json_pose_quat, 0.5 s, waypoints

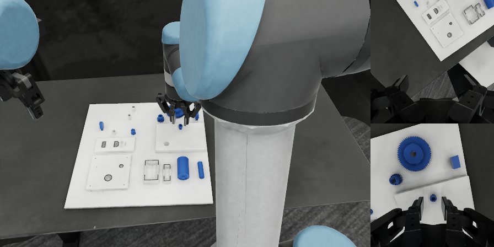R 494 -75 64, 1 0 -100, -36 -93 0, 30. L 331 250 321, 2 0 -100, -66 -75 -1, 85. Camera -130 2 726, 67 -10 -74, -15 -99 0
{"right": {"position": [0.494, -0.075, 0.064], "rotation": [0.000, 0.983, -0.182, 0.003], "gripper": 0.030}, "left": {"position": [0.331, 0.250, 0.321], "rotation": [0.003, -0.936, 0.353, -0.008], "gripper": 0.085}}

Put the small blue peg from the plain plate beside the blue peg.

{"right": {"position": [0.494, -0.076, 0.044]}}
